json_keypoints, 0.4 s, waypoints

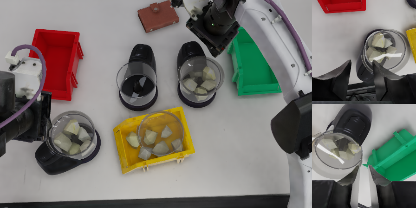R 412 -129 156, 18 15 -97, 76 -64 4, 18. L 230 263 172, 57 -10 -81, -18 -98 0, 40. Camera -1 13 868, 36 0 -93, -1 -100 0
{"right": {"points": [391.3, -146.6, 272.5, 398.0, -116.8, 154.9, 426.7, -141.0, 156.4]}, "left": {"points": [161.9, 275.3, 269.3, 225.1, 233.4, 171.6, 235.8, 292.2, 171.6]}}

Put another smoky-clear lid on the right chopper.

{"right": {"points": [386.4, -153.8, 254.3, 394.6, -118.8, 138.3, 423.3, -143.4, 139.1]}, "left": {"points": [161.9, 275.3, 269.3, 225.1, 233.4, 171.7, 235.8, 292.1, 171.6]}}
